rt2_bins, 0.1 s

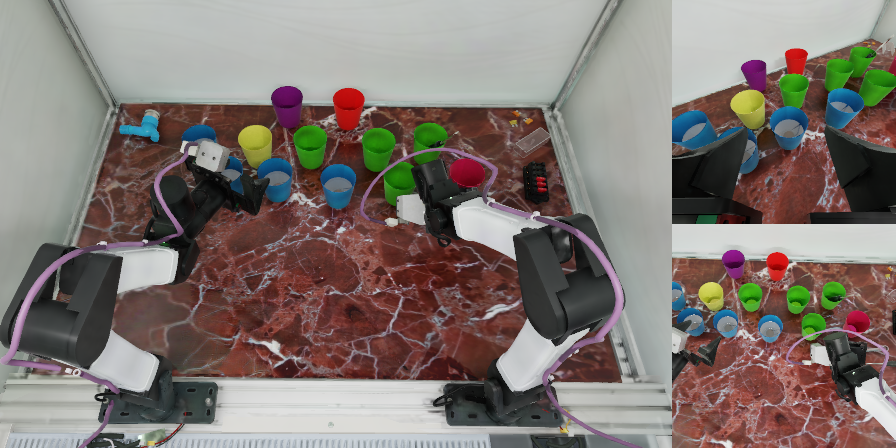R 376 -291 88, 57 -36 -73, -80 -5 -60, 36. L 402 170 174, 87 -49 -4, -49 -87 1, 90. Camera -170 -6 923, 52 0 -86, 1 -100 1

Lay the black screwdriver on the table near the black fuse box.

0 142 132 141 134 135 137 142 128 128 128 128 128 128 0
